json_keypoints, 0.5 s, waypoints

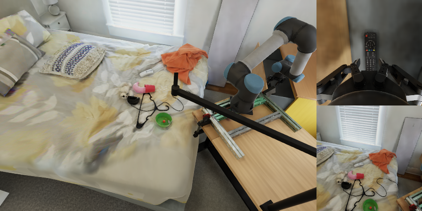R 507 -404 -68, 2 1 -100, -5 -100 -1, 62. Camera -867 418 1056, 62 13 -77, 20 -98 0
{"arm": {"points": [504.3, -404.9, 51.9, 509.3, -363.2, -67.8, 504.8, -445.1, -68.4]}}

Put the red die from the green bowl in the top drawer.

{"arm": {"points": [501.8, -388.7, 240.5, 506.8, -347.9, 120.5, 503.1, -430.0, 120.5]}}
